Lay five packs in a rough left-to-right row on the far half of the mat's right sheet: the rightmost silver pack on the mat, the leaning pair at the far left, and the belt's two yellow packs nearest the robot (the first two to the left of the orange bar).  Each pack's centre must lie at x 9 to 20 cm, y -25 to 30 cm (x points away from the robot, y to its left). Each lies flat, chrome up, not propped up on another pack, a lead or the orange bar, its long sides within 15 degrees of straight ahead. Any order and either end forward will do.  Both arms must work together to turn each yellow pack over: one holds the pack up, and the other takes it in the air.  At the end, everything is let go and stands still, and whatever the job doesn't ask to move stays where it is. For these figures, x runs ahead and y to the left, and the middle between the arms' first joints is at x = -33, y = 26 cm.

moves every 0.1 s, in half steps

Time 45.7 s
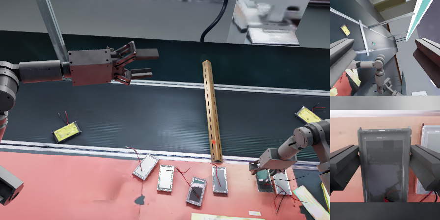C550 R595739368501598518600501493058e627672288 L492610382595514527521406474072e374659331

L500554526509500515500e488496501
L497582538514500523500e482494503
L490604547516500531500e478492506
L480626554517500539500e475488508
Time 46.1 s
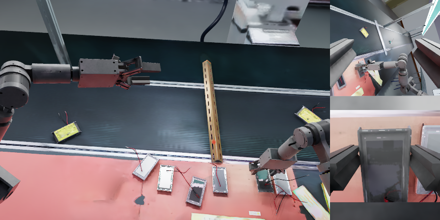C550 R595739368501598518600501493058e627672288 L491629390591529529539415464072e370658332

L469646561519502543500e471486508
L451660566522506546500e467484509
L433668565520508551500e465482509
L413672563520510555500e467480509
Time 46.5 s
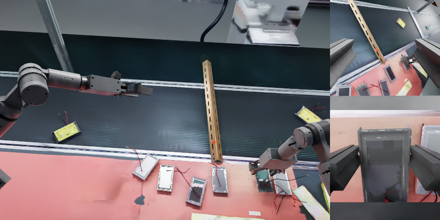C550 R595739368501598518600501493058e627672288 L480665404577556532563442449072e363654333

L388676563518512557500e464480507
L370672558514514557500e462480507
L354664551512516557500e464478507
L341650544510518555500e464480505
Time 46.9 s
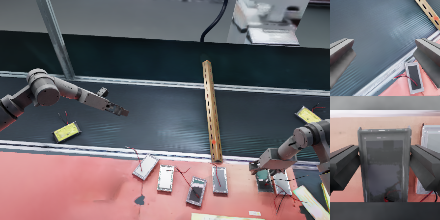C550 R595739368501598518600501493058e627672288 L452701415551580532573479435072e356650335

L332632537506518552500e466480503
L328616527504518548500e468480502
L333598519501518544500e472482502
L346580512499516540500e478484502
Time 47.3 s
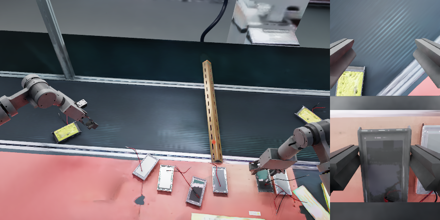C550 R595739368501598518600501493058e627672288 L416725421525592529566506425072e350646335

L362562509497512534500e482484503
L388544505496510526500e486488503
L414528503498508520500e488492501
L452514502499504510500e494496500
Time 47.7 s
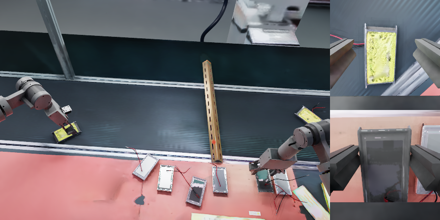C550 R595739368501598518600501493058e627672288 L395734422509596526558516420072e347644336

L482506499e498498500
hold
hold
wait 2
R500508500 L500510502498502500500
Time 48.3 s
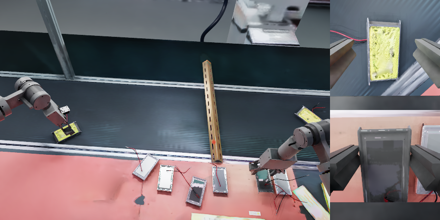C550 R595739368501598518600501493058e627672287 L393734422508596525557516420072e346644336

R500516500500502502490 L498520506496502498500
R500518498 L496522506498502496500
R502518498 L500522506498502496500
R500518500500502500490 L498522504
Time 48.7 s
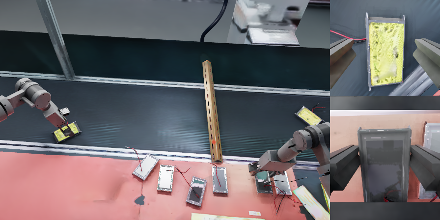C550 R595742368500598518600501492058e627672286 L391739423510597523557514419072e349644336

R500518500 L498522504
R500516500 L500522502
R500514500 L500522502
R500510500 L500518502
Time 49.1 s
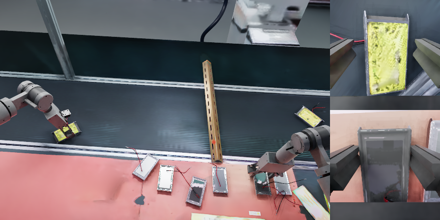C550 R595745368500598518600501491058e626673285 L392743424510597523557513419072e351645336

R500508500 L500516502
R500506500 L500510500
R500506500 L500506500
R500504500500500500514 L500504500500500498473
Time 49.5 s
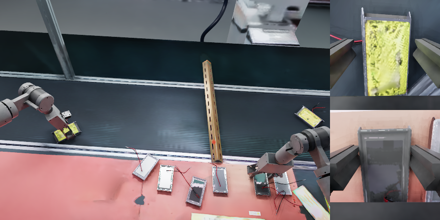C550 R595746368500598518600501491058e626673285 L392745424511597523557513419069e352646336

R500500498500500500508 L500502500500500498473
R500500500500500500506 L500500500500500500479
L500500500500500500487
L500500500498500500487
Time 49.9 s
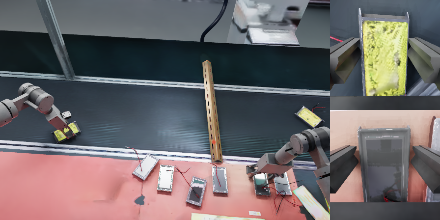C550 R595747368500598518600501491066e626673285 L392746424511597523557513419059e352646336

L500500500500500500487
R500488500 L502488500
R500476500 L500478496
R500474500500500500508 L500474496
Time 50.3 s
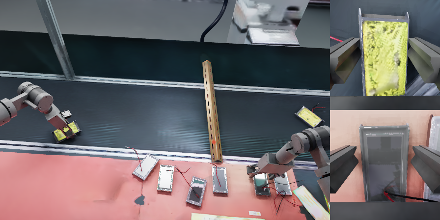C550 R595745367500598518600501491066e626673285 L392743423511597523557513418059e350645336

R500472500500500500508 L500472498
R500472500500500500507 L502472498
R500472502 L502474498
R500474500 L502472500
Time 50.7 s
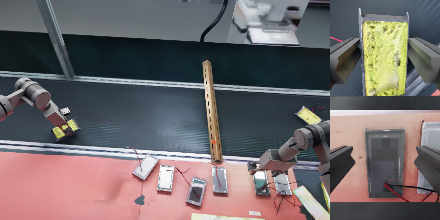C550 R595739367500598518600501491072e627672287 L393738423512597523557512418059e348644336

R500474500 L502474500
R500486502 L500486500
R500496502
hold
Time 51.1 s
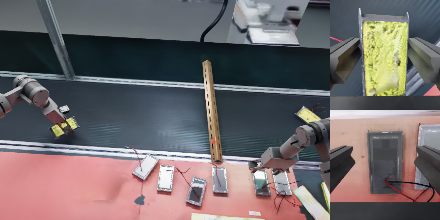C550 R595736367500598518600501491072e627671288 L393735423512597523556513418059e348643337

hold
L524494498500500496490e508502503
L586478495499498484490e526512504
L666452489500494470490e548524504
L729422476499492458490e568532501
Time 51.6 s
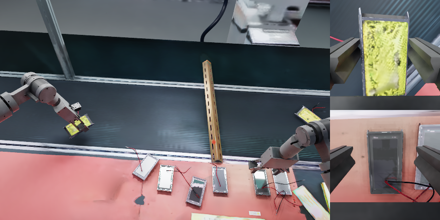C550 R595736367500598518600501491072e627671288 L417727421525594523561503421059e355646337

L772386459496490446490e586540497
L787348444491488436490e602544490
L771320429485486433490e611544483
L750292417479484429490e620540475
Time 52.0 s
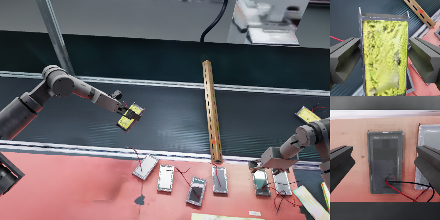C550 R595736367500598518600501491072e627671288 L475693408564574521562465430059e376655334

L710280412475486430490e622536467
L664288411471488434490e619528461
L620298421467488440490e611522457
L583324431468490448490e599514456
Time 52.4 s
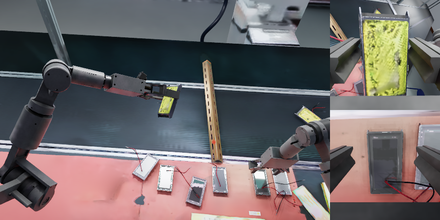C550 R595736367500598518600501491072e627671288 L507649391590541516543425449059e399661326

L554364444473492458490e581510458
L529402462477494468490e560506465
L514446479487498483490e535502481
L505478492496500494490e513500493
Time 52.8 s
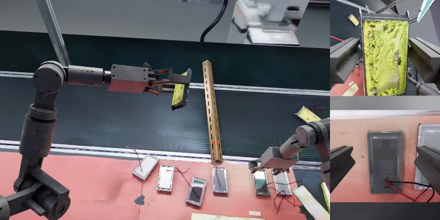C550 R595736367500598518600501491072e627671288 L512632384596525514529412461059e410662321

L502494498
hold
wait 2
R488500499498500506500e496502500
R450498496493496519500e480506504
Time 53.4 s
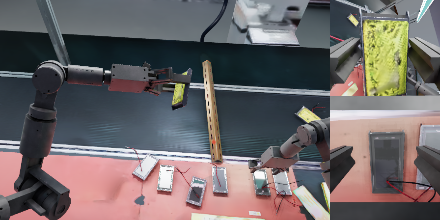C550 R593736367497599517600505491072e626672288 L512631384596525514529412461059e411662321

R397492490489488535500e457510509
R345474488486484555500e437512513
R304446487487480571500e421512514
R282410489492476585500e409508515
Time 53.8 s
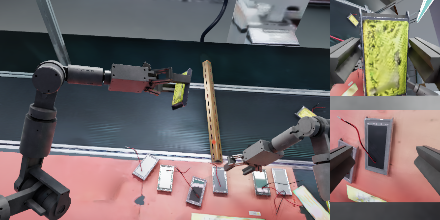C550 R558727365453588505588547503072e612673291 L512631384596525514529412461059e411662321

R271364492498476598500e397504516
R285322496504480608500e393498512
R322292506513486611500e394494508
R367274514519494613500e398488504
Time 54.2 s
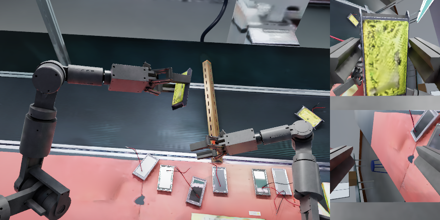C550 R517688365404527498526595518072e590673293 L512631384596525514529412461059e411662321

R417274522520506609500e404486501
R462294525520514601500e411484495
R500332526515520587500e423482494
R522374524510522571500e437484493
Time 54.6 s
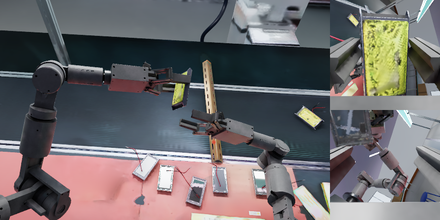C550 R511648370410458508463587533072e573670293 L512631384596525514529412461059e411662321

R526416520506518554500e456486495
R517456513502510530500e476492498
R506486504501504510500e490498499
hold
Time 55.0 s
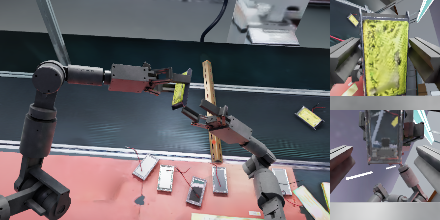C550 R514640372420441513449577538072e568668292 L512631384596525514529412461059e411662321

hold
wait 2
R492494501
R484488501
R480486504
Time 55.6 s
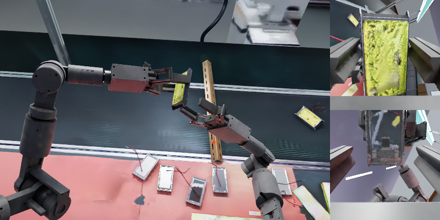C550 R512638373420441513449577539072e566668292 L512631384596525514529412461059e411662321

R482488503
R482488503
R482486503e501506492
R482486501e503506492
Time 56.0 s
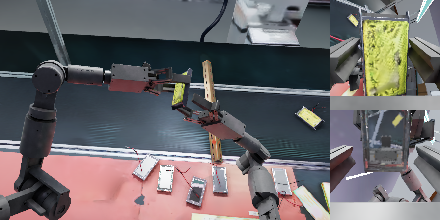C550 R507634373420441512449577539072e565667292 L512631384596525514529412461059e411662321

R484488503
R486490503
R488490501
R494496500500500500472
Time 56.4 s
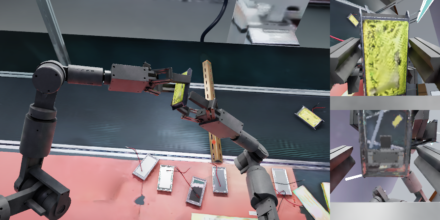C550 R506633373420441513449577538069e564667291 L512631384596525514529412461059e411662321

R498498500500500500472e514508495
R500500500500500500479e514510495
R500502500500500500487
R500500500500500500487
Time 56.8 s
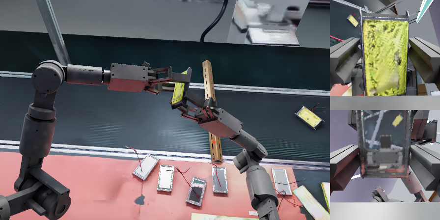C550 R505633374420441513449577539058e565668291 L512631384596525515529412461059e411662321

R500500500500500500487
hold
hold
L500500500498500500516
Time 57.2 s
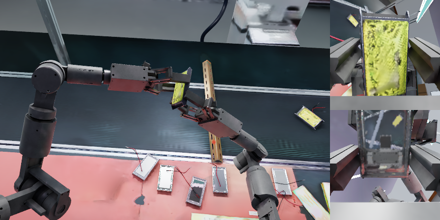C550 R505633374420441513449577539058e565668291 L512631384596525514529412461059e410662321

L500500500500500500516
L500500498500500500514e465504513
L500500500500500500506e451504518
L492498499
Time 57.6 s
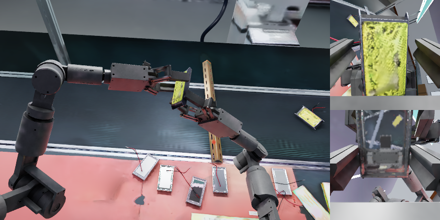C550 R505633374420441513449577539058e565668291 L512630384596525515528412461072e406662323

L486498499
L488498497e451502516
L490498497e443500520
L490500497
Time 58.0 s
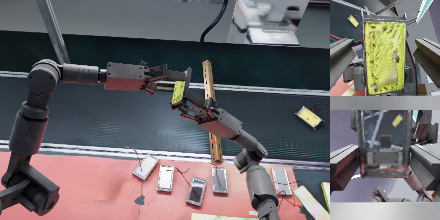C550 R505633374420441513449577539058e565668291 L510630384596525515529412461072e401662325

L492500497
L494500494
L494500494e457498513
L494500496e451496516
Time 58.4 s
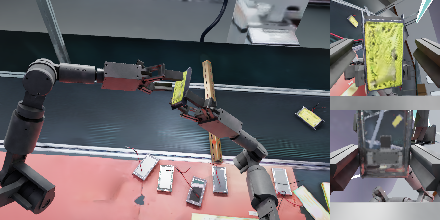C550 R505633374420441513449577539058e565668291 L508629384596525515528412461072e397662326

L494502496
L498502494
L490498495
L482492495
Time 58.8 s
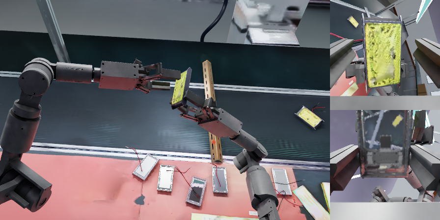C550 R505633374420441513449577539058e565668291 L506628384596524515528412461072e395661327

L490496495e467496511
L500502496e473496508
L502506496
L502504496
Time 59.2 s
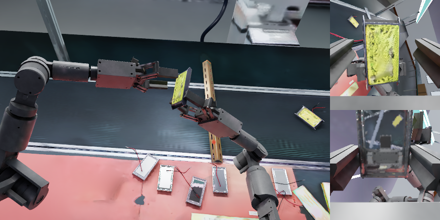C550 R505633374420441513449577539058e565668291 L504627384596524515528412461072e392661328

L502506496
L502504494
L502504498
L502502498
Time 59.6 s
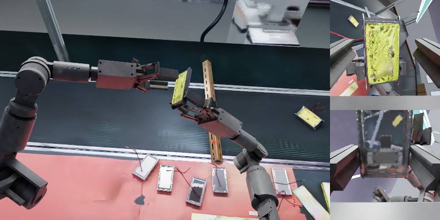C550 R505633374420441513449577539058e565668291 L505627383596525515528412461072e391661328

hold
hold
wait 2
L470512502498500498500e481510491
L398536502494498498500e434532471
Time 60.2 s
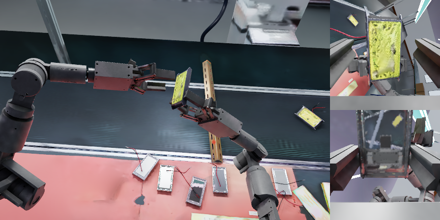C550 R505633374420441513449577539058e565668291 L499629383596524514527411463072e386663326

L323558496e386546447
L288560478e360544431
L307544463502500502500e372532428
L373528468504500502500e414516446
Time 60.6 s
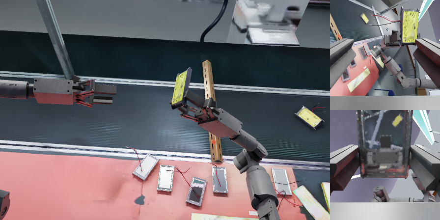C550 R505633374420441513449577539058e565668291 L460639378596524515528412462072e363670315

L449512484e464506477
L490504497
hold
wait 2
R498502498500498498490e502500500
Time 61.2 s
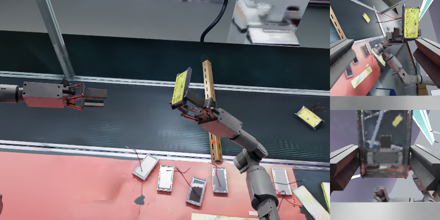C550 R505633374420441512449577539058e566668291 L456640377596525515529412462072e359671312

R487510491499492488490e510502503
R474522480500486476490e521506506
R468538470499482464490e533506512
R465560463498478452490e543508515
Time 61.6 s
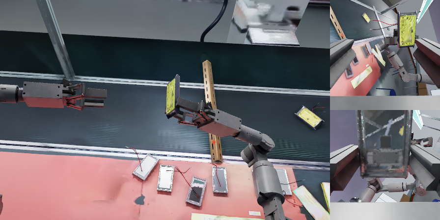C550 R499639368409459503462587532058e571670292 L456640377596525515529412462072e359671312

R467586458498476442490e554508520
R477610458493478432490e562506521
R495632458490482425490e568506519
R519652464490488419490e576504518
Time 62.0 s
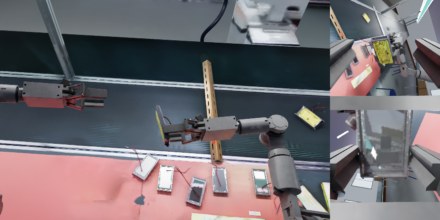C550 R495665359401510489507597522058e584671296 L456640377596525515529412462072e359671312

R548668468491496414490e584502518
R577672478493504414490e585500513
R605672486495510414490e587496513
R630662490500514416490e589492511
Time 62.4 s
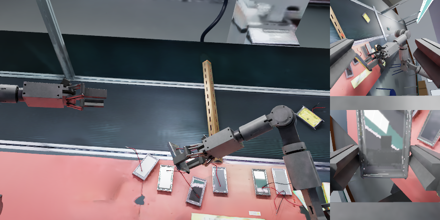C550 R513701354426567490566574515058e602671299 L456640377596525515529412462072e359671312

R650648498504520419490e591488507
R659624504508522427490e587486503
R665602505513522433490e584482502
R659580506514522443490e578480500
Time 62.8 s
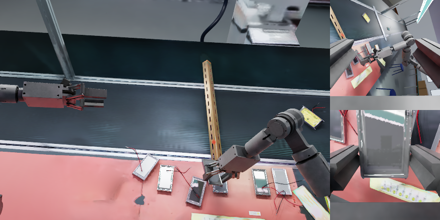C550 R546726354469595504595530503058e620668299 L456640377596525515529412462072e359671312

R645560505516518451490e570480499
R627544504515514459490e560480497
R600530502512512469490e546484496
R574518502510510479490e536488495
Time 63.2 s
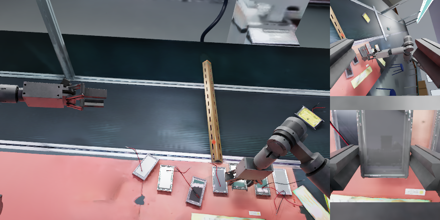C550 R569734355497599515600504494058e631664299 L456640377596525515529412462072e359671312

R542510501507504489490e522492496
R518504503e510496499
R504500502
hold
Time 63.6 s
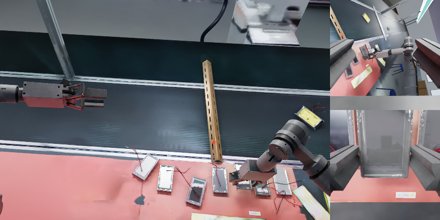C550 R573735355500598518600501493058e634664299 L456640377596525515529412462072e359671312

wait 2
R502510500
R500520500
R500524500
R500524500
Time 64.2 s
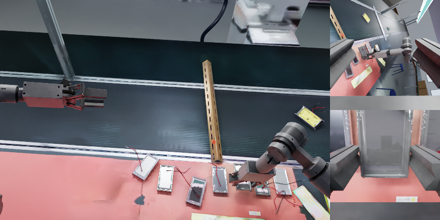C550 R573738356500598518600501493058e634664298 L456640377596525515529412462072e359671312

R502524500
R500524500
R500524498
R500522498498500502490
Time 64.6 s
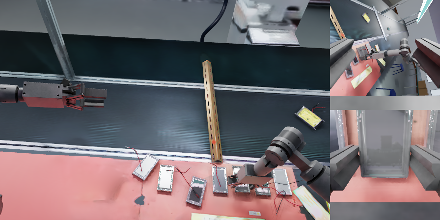C550 R573744356500598518600501493058e633665296 L456640377596525515529412462072e359671312

R502518500
R502514500
R500510500
R500508500
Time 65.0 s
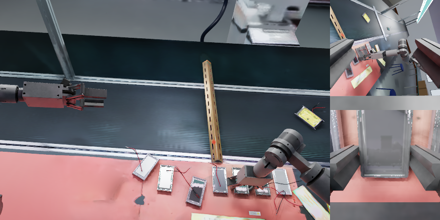C550 R573746356499598517600502493058e633666295 L456640377596525515529412462072e359671312

R500504500500498500514
R500500500500498500508
R500500500500500500507
hold
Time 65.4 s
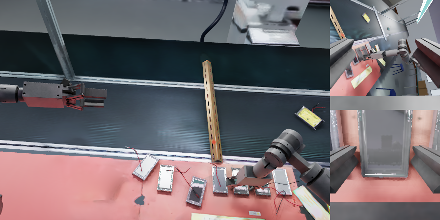C550 R573747356499598518600502493066e633666295 L456640377596525515529412462072e359671312

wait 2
R502488500
R502476500
R500472500500500500508
R500474500500500500508
